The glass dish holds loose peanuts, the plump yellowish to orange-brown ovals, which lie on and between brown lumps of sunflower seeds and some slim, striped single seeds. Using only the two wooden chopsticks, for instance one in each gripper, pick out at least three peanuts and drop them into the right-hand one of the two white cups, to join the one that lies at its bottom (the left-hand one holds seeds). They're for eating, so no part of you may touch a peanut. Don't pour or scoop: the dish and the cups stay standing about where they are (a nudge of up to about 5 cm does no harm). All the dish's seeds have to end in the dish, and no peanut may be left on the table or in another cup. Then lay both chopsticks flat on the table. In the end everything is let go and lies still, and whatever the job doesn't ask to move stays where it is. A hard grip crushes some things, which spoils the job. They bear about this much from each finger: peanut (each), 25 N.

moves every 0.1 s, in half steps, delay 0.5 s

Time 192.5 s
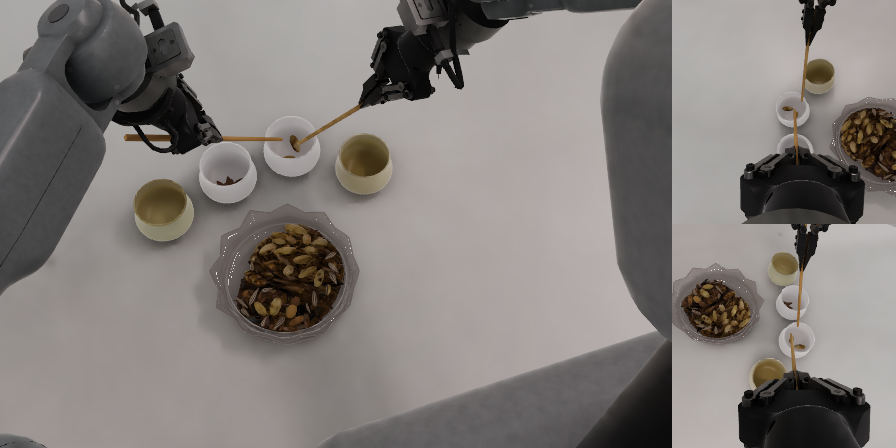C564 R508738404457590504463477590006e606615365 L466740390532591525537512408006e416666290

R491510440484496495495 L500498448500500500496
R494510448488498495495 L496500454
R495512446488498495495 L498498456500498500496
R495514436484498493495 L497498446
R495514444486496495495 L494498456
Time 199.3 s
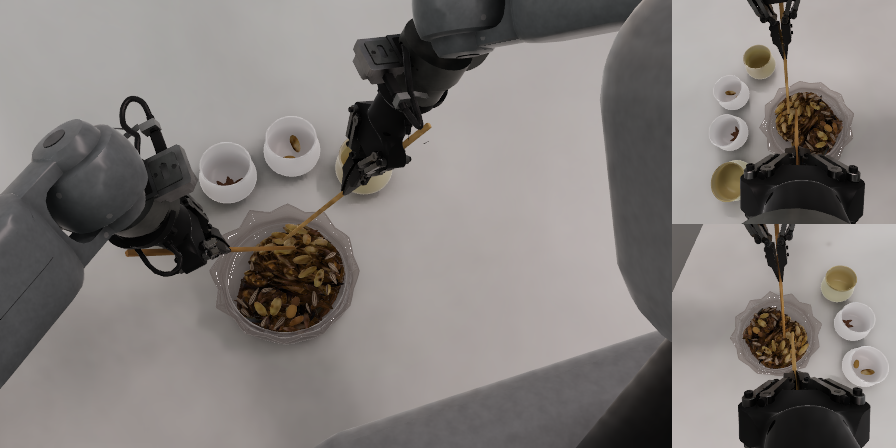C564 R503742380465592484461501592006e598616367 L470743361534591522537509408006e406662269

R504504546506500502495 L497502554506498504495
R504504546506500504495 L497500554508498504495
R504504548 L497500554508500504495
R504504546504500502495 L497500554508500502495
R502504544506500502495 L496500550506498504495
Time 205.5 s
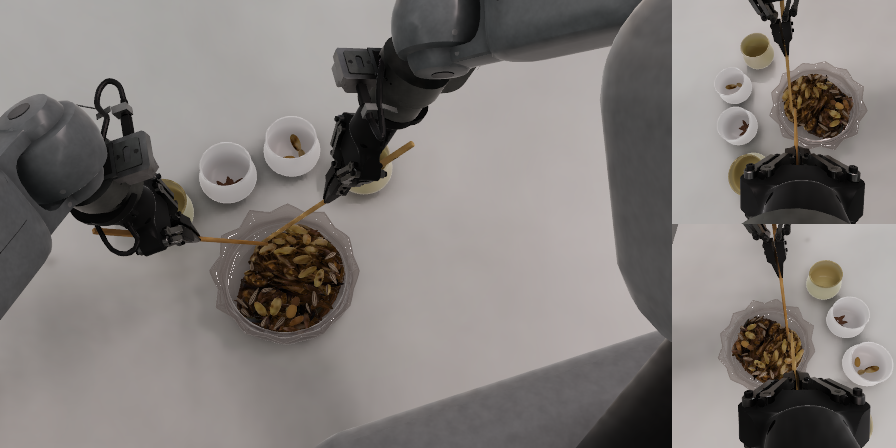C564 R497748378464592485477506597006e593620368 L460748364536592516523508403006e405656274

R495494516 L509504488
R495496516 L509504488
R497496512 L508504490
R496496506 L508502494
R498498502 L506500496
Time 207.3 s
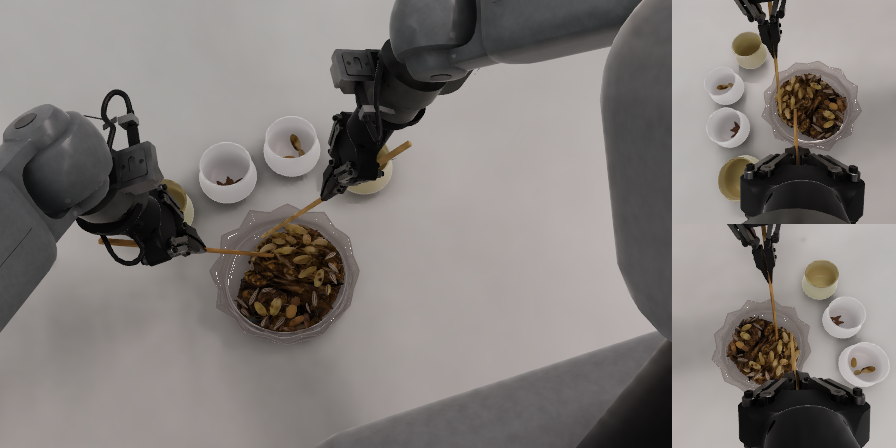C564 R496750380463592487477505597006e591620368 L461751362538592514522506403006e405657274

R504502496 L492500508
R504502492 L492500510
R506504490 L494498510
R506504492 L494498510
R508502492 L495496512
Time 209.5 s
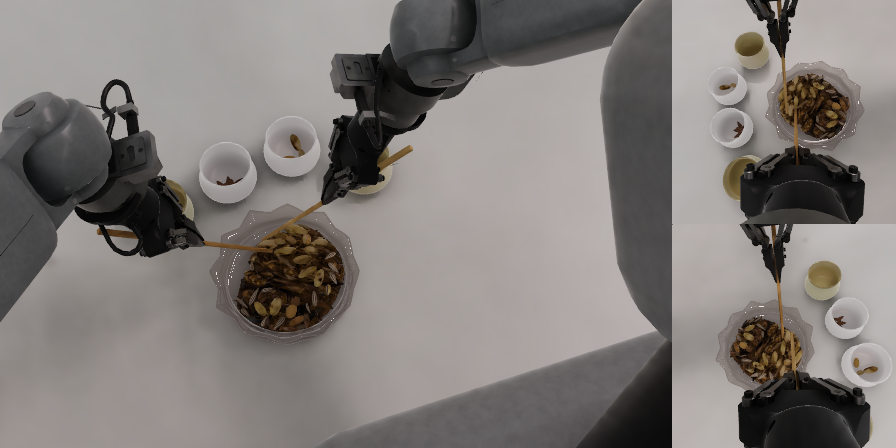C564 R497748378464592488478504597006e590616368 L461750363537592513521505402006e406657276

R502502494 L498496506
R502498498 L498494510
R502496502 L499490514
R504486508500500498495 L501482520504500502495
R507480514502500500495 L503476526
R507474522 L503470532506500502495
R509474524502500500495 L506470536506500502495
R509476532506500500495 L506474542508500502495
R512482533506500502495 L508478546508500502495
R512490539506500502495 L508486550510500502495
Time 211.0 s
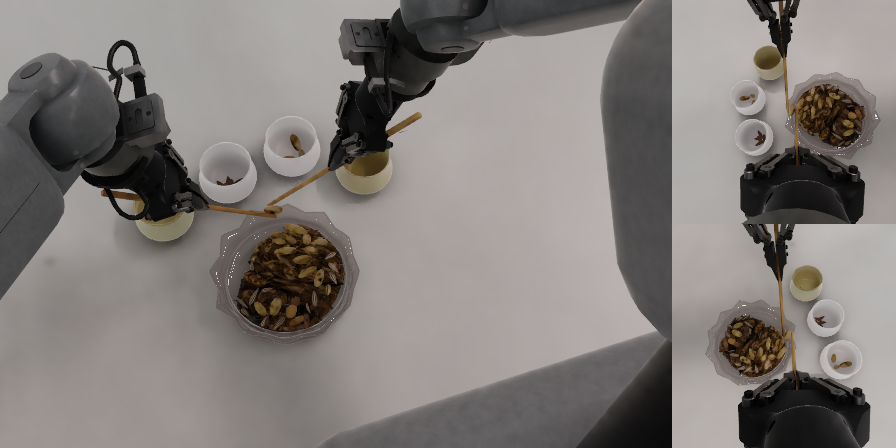C564 R499741388463593493477498597006e593611367 L463742374535592518521511403006e408655282

R507502528 L504496538508498502495
R507504522502500502495 L503498532506498502495
R509504526504500502495 L506498534506500502495
R511504526 L506498536506500502495
R507504514 L501498524
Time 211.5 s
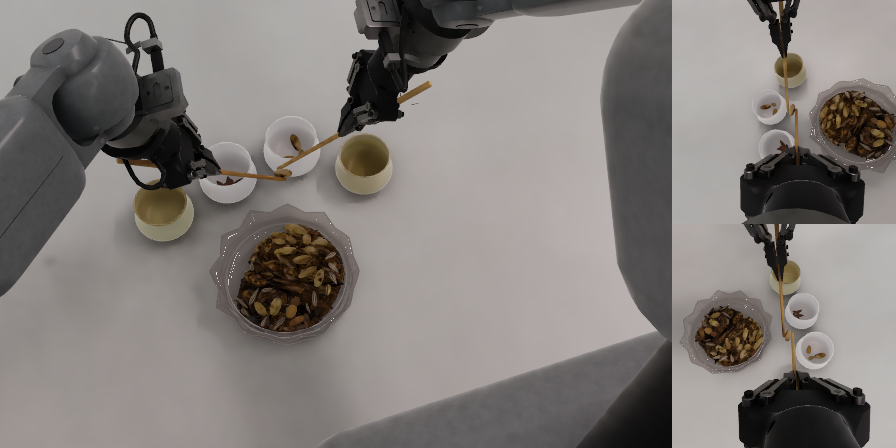C564 R502740400462592500477490597006e594611366 L466742387534590525520519404006e411657288

R507504512502500500495 L501498520504500502495
R507504512 L501498522
R507504514 L501498524506500502495
R507504514502500500495 L501498522
R506506508 L501500516
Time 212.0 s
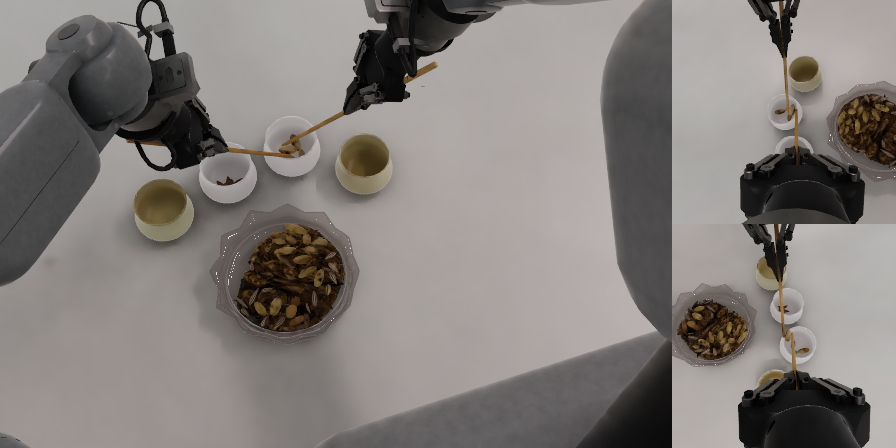C564 R503740406461592503478487597006e595612366 L467742392533590528521522405006e414658292

R506506506 L501500516504498500495
R506506510502500500495 L501498518
R506506504 L501498512
R504506500 L500498508
R504506498 L498498506
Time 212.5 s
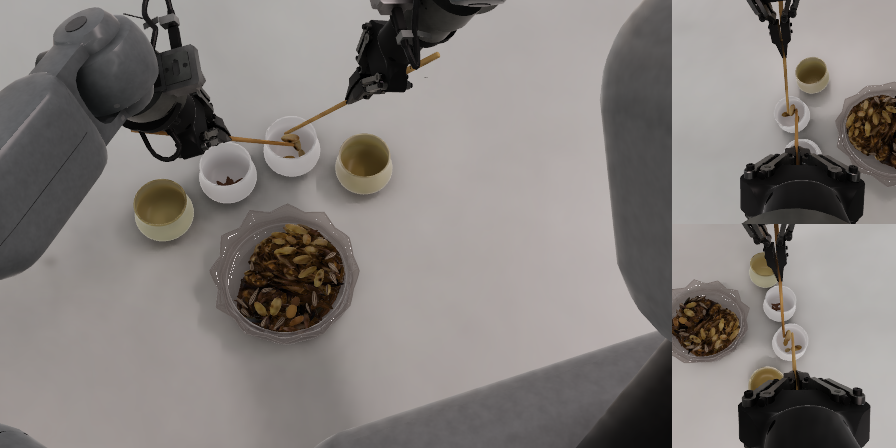C564 R504740410460592505478485596006e595612367 L468742396533590530520525405006e415658294

R504506498 L498498506
R504506498 L498498506
R504506498 L498498506
R504506496 L498498506
R504506496 L498498506
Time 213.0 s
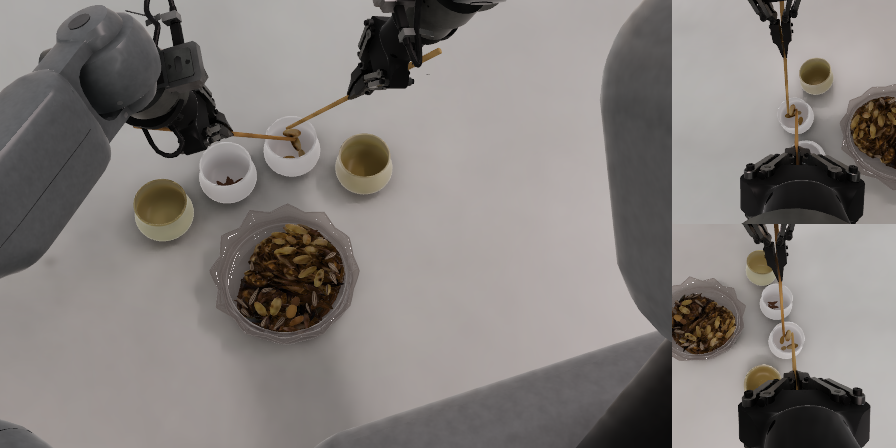C564 R505740411460591506478483596006e595613367 L468742398533589531521526406006e416659295

R504506496 L500498504
R504506496 L500498504
R504510496 L500504504
R504516496 L500508504
R504522498 L500516500
R502524500 L500522496
R502518506 L501520488
R501508512 L501514482
R501500516 L503510480
R501496520 L505510480
R501494518 L505506482
R501492516 L505504484
R505478514 L499490486
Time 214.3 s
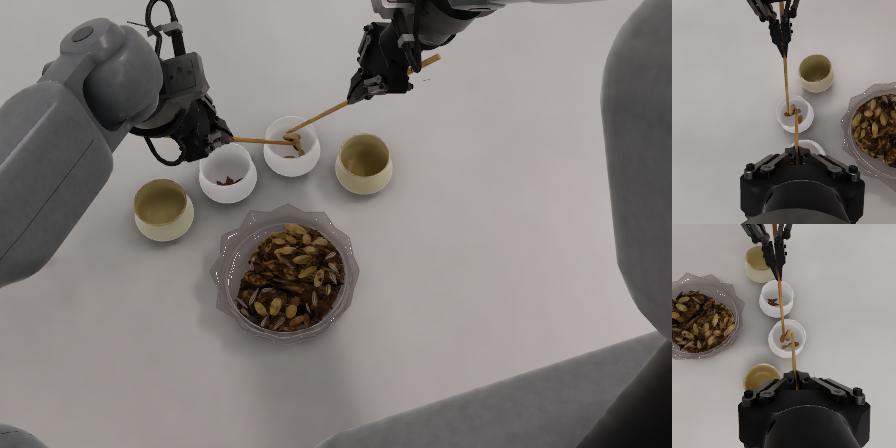C564 R505743412460592505477485596006e594615367 L468745397532589533521527406006e415660294

R509464514 L497478484
R511460518 L495474486
R511466518 L501482486
R507480516 L503494488
R503488514 L505502488
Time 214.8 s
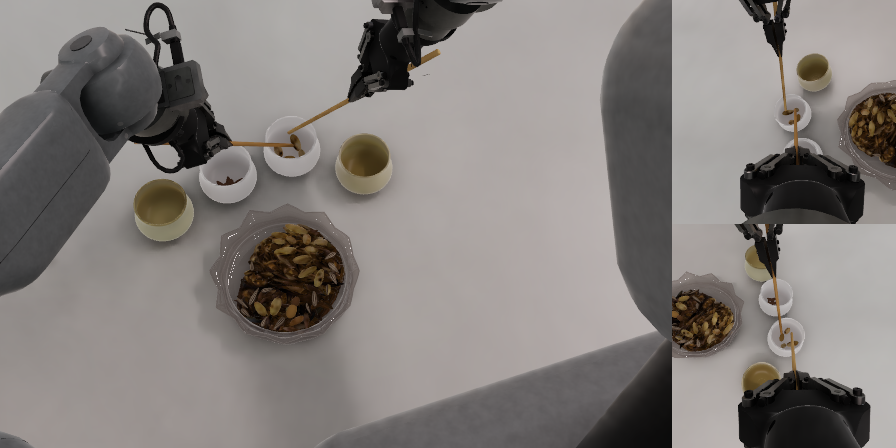C564 R505743412461592504477486596006e594614367 L468744395532589533521527406006e414659292

R503494512 L505508488
R503494514 L505508488
R501494514 L505508488
R501494514 L505508488
R501494512 L504506490
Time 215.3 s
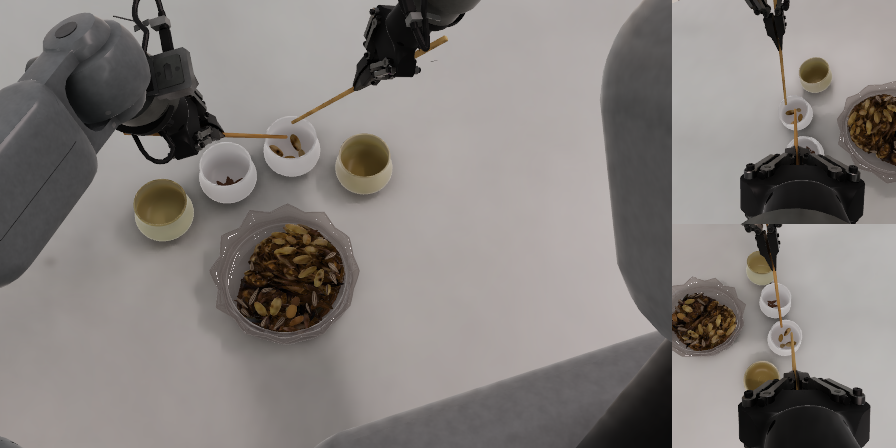C564 R506737413461592504477485596006e596611366 L466739395532588534522528406006e413657291

R500496510 L502506494
R498498506 L502504496
hold
hold
hold
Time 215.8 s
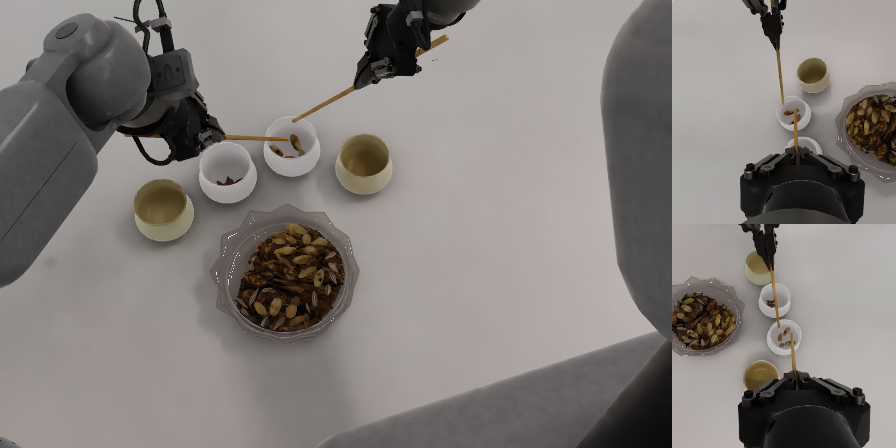C564 R507737414461592505477485596006e596611366 L467740394532589533521527406006e413657291

hold
R507500486498498504495 L499498486500500496496
R515502471496498508495 L501496474500500492496
R530504453494498510495 L496496458499500488496
R539506440493498512495 L499494446499500484496
R539506442491498512495 L497496446499498486496
R539510444493498512495 L502500448499498486496
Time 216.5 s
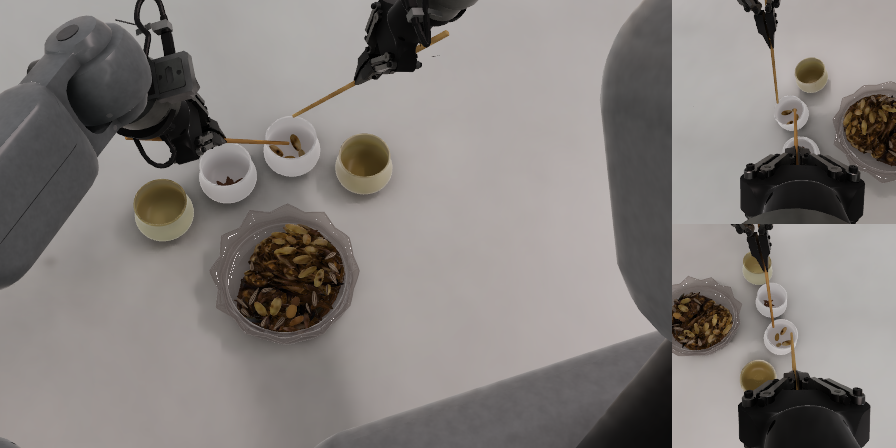C564 R506736413459591505477484596006e598611366 L467740392534589532521526406006e411657288

R539512440493498514495 L505504444499500484496
R541516432491498514495 L499510440499500484496
R541518434491498512495 L499512440499498486496
R539520432491498512495 L501512440499498486496
R539520432493498512495 L505512440499498484496
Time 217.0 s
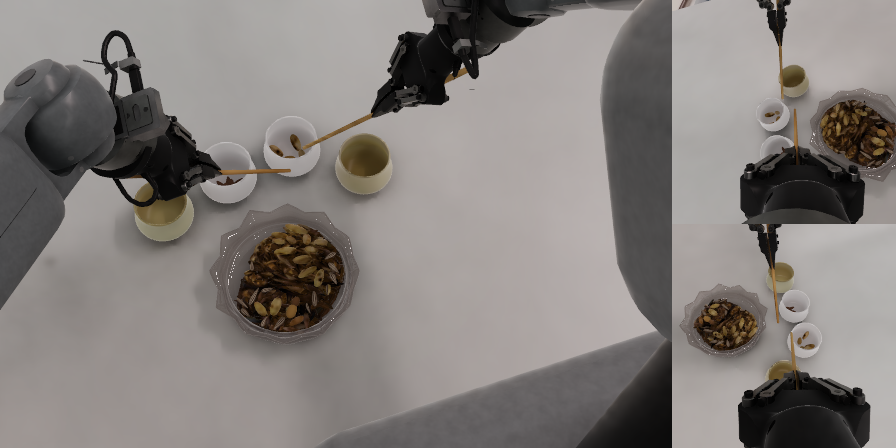C564 R513737401449586499475486596006e611612363 L467740380544584531525522406006e406658276

R539520432491500512495 L501514440499498484496e493506440
R539520430491500512495 L501516440499498484496e495504440
R539520432491498512495 L503514440499496484496
R537520428491498512495 L503514438499496484496
R537522430491500512495e551532470 L503516436499498484496
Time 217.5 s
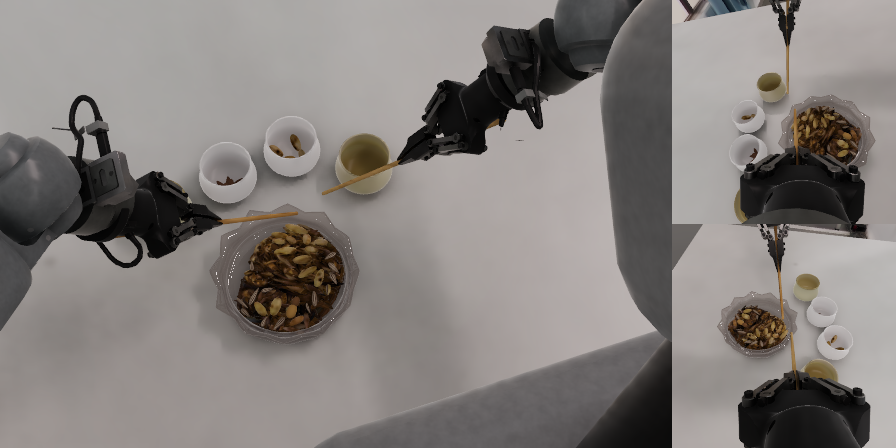C564 R521741384439579492473489596006e625616358 L467743364556577531529517406006e403658262

R537522428491500512495e547534470 L503516438499498486496
R524514459492500508495 L500512462500498492496
R522514457492500508495 L502510462500498492496
R525514445492498510495 L506512452501496486496
R535522428490498510495 L503520434499496484496
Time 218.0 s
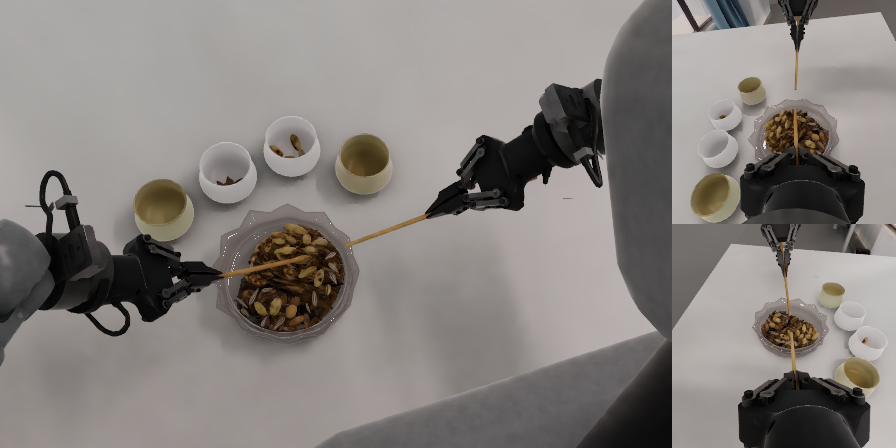C564 R529745368430570486472492596006e636621353 L468747348566568531533511406006e401657249

R522516457494500506495 L502514458498498492496
R522518457494500506495 L500516462500496492496
R523518443493500512495 L506516452501496486496
R533528434490500510495 L501528438497496486496
R530548447490500508495 L500542454499496488496
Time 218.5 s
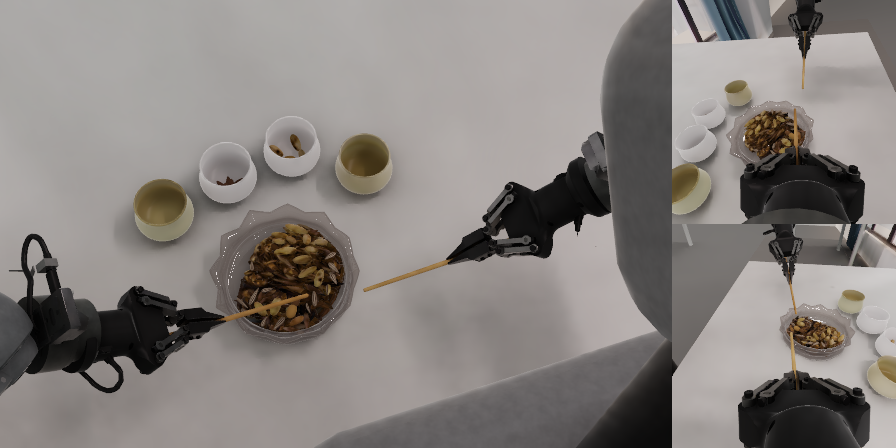C564 R535748354424562480471494595006e643627348 L470750335573560533536508407006e401654240

R520560461492500508495e492560504 L500556464499496488496e510532494
R515554471494498504495e496554498 L499548474498496492496e510532496
R507546482494500504495 L495542488500496496496
R504544490 L496540500502498496496
R504544490496498502495 L498542498
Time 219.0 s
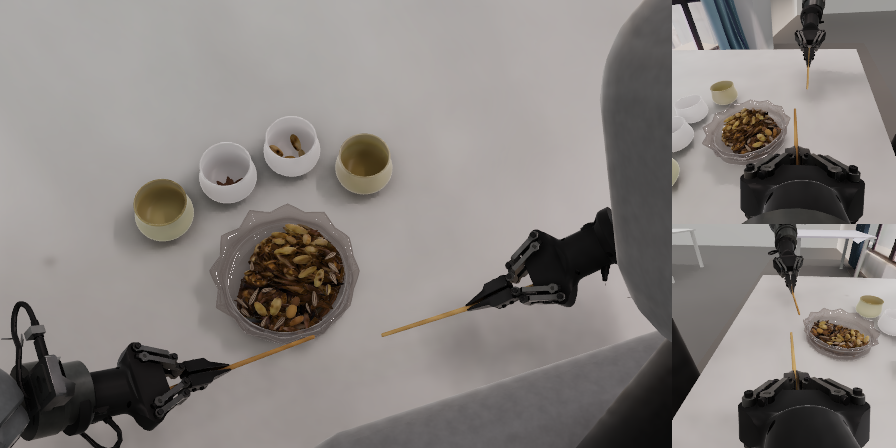C564 R540752343418553477471496596006e645633346 L471755323578552535539504408006e401654236

R502534492e498542494 L496536496500498498496
R502526494e509534484 L496524498
R502520498 L498520498
R504518496 L496518500
R502518496498500502495 L498518500500498498496
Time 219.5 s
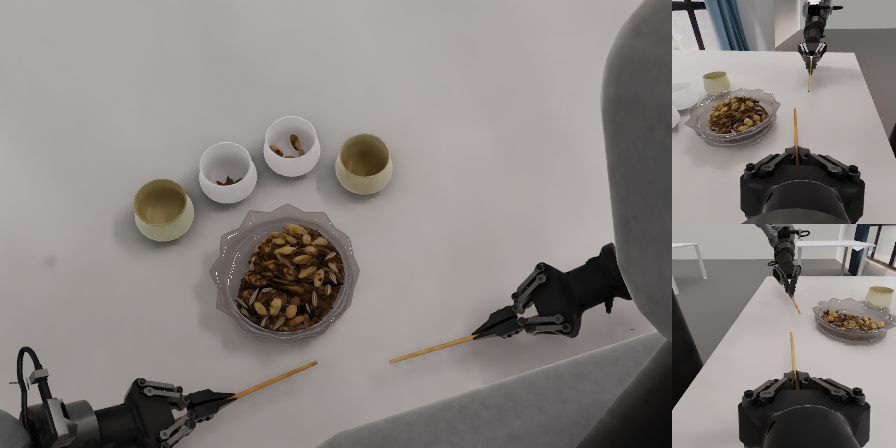C564 R542764339416548475470498596006e643644347 L472766320580547536541501409006e403660236

R500516496e507526486 L498518500
R500518496e511528481 L498518500
R502512498 L498514500e508516494
R504512498 L498510502e508516494
R502506498 L496506504
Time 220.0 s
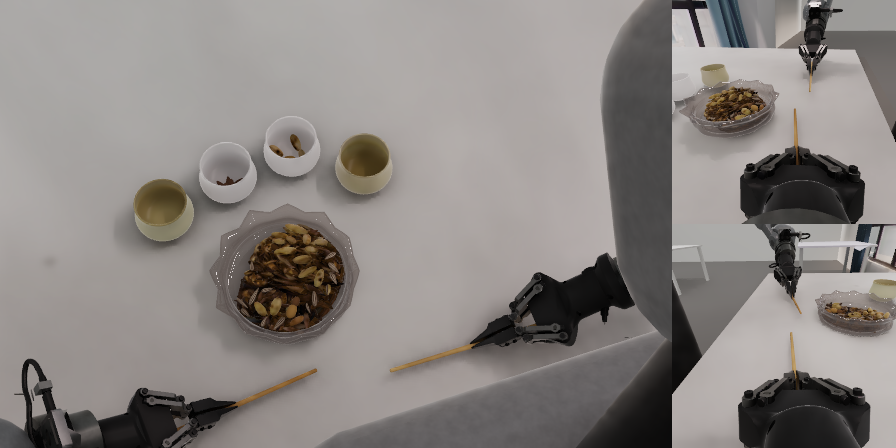C564 R542769339416547474470499595006e642650346 L472771319581546537541501409006e405664238

Re506508492 L496504504
Re508506492 L496502502
hold
R504502496
hold
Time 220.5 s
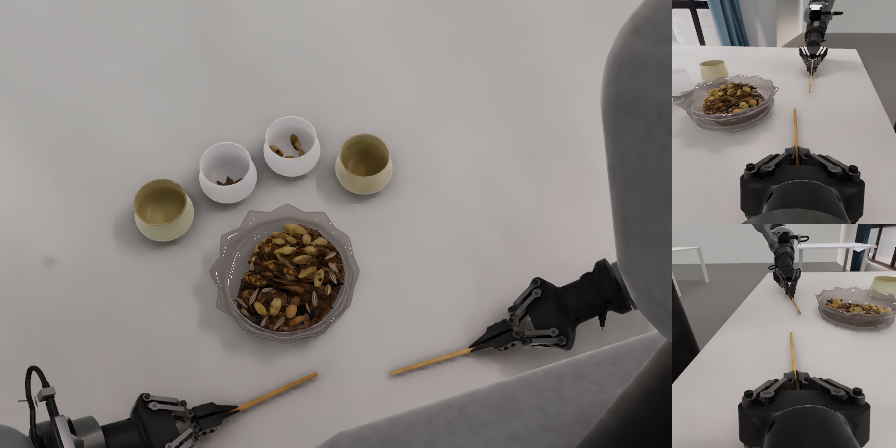C564 R543772339416547474470499595006e643654344 L472773319581545537542501409006e406667237

hold
hold
R500500500500500500519 L500500500500500500520
R500500500500498500519 L500500500500500500520
R500498500500498500515 L500498500500500500516
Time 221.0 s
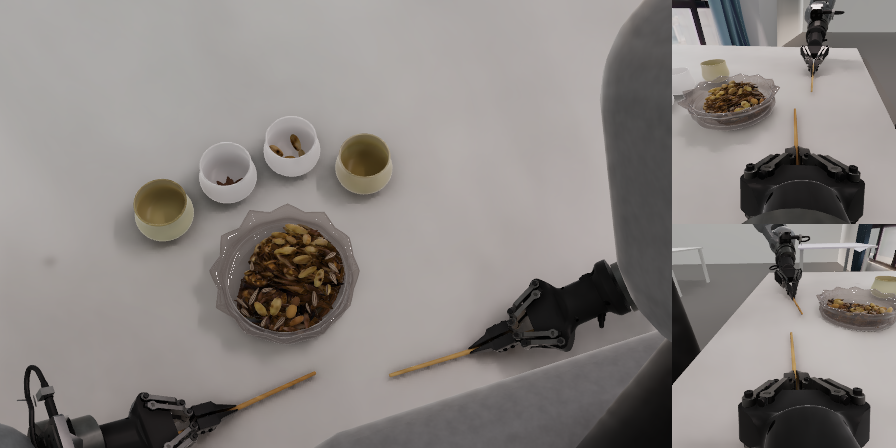C564 R542772338416547474470499595006e643654344 L472774319581546538542501409006e406667237

R498496502e513506483 L500496500
R498482502e525498477 L500482500
R500470500 L500470500
R502450500 L500448502
R500434502 L502432502
R500428506 L502428502
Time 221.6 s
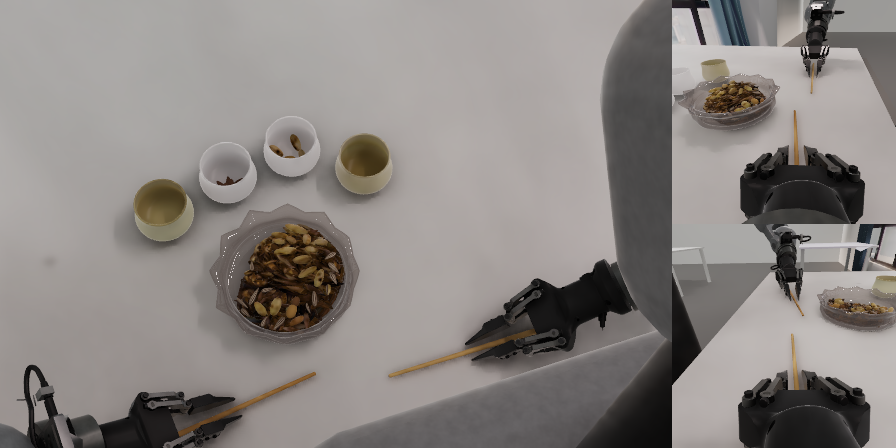C564 R542772338416547473469499595023e645653342 L472774319581546538542501409024e406666237

R500430506 L506430502e493462474
R500456506 L506456502e497482482
R498480506e513496485 L504484502
Re506504492 L504498498
hold
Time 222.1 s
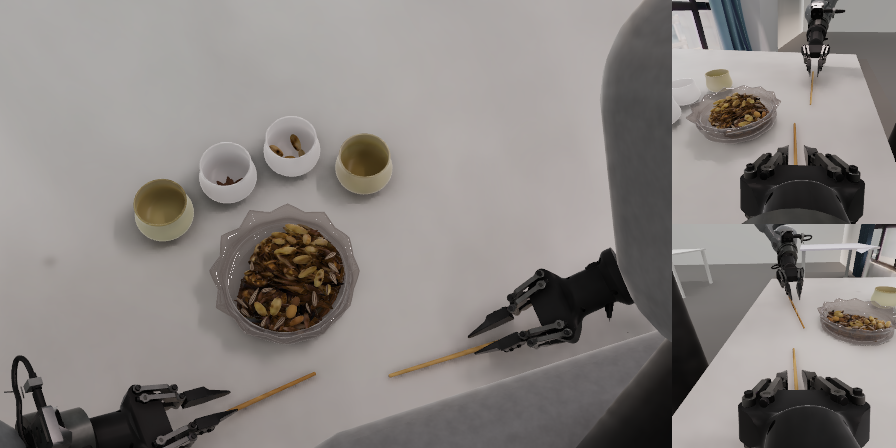C564 R542760338416547473469500595023e651649337 L471762319580546538542501409024e404660234

hold
hold
hold
hold
hold
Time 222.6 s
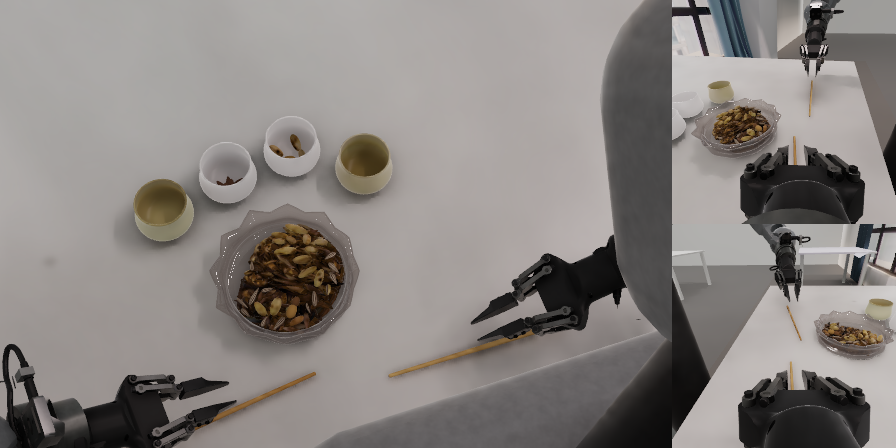C564 R542754339416547474470499595023e655645334 L472756319581546538542501409024e403656231

hold
hold
hold
hold
hold
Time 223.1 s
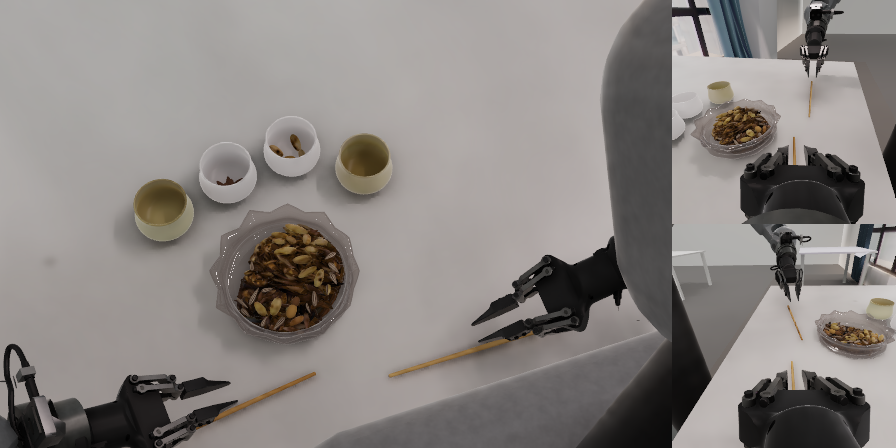C564 R542754338416547473469499595023e655645334 L472756319581546538542501409024e403656231

hold
hold
hold
hold
hold
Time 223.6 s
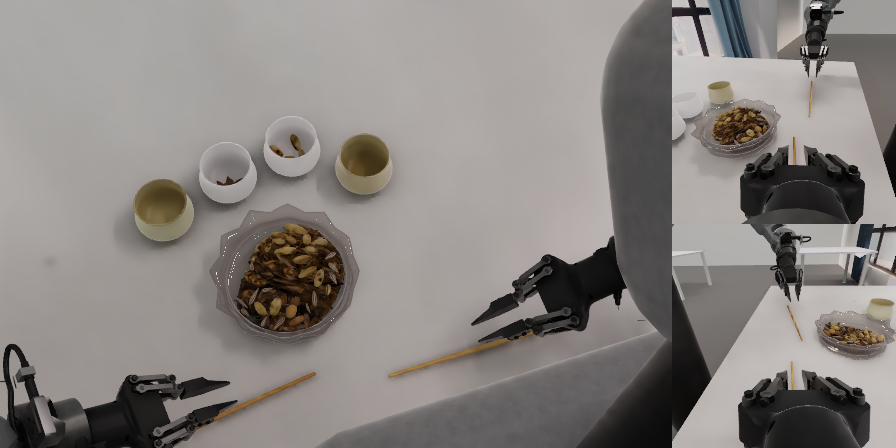C564 R542754338416547473469499595023e655645333 L472756319581546538542501409024e403656231

hold
